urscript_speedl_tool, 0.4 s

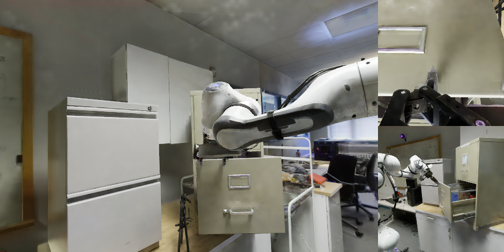R 90 134 751, 2 76 65, -100 0 3, 79. Camera 542, 0 -4 100, 100 4 0

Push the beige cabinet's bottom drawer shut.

speedl(in_tool([-0.091, 0.002, 0.076, 0.00, 0.00, 0.00]), a=5)
rq_move(2)
